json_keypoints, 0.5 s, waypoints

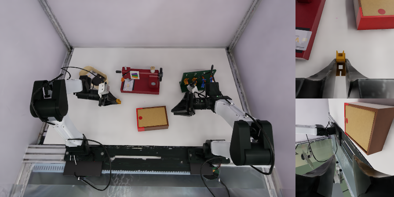R 192 -144 136, 15 91 -38, 4 -39 -92, 30. L 281 181 64, 6 -94 -35, -100 -6 0, 14. Camera -147 -22 874, 48 2 -88, 2 -100 -1
{"right": {"points": [173.2, -253.6, 181.4, 190.5, -134.4, 158.9, 192.7, -153.7, 113.2]}, "left": {"points": [274.3, 292.9, 105.5, 264.4, 179.5, 64.0, 298.2, 181.6, 64.0]}}

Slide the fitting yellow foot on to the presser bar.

{"right": {"points": [173.2, -253.6, 181.3, 190.5, -134.3, 159.2, 192.7, -153.8, 112.9]}, "left": {"points": [253.4, 271.5, 121.7, 287.3, 163.4, 81.0, 305.8, 171.0, 81.1]}}
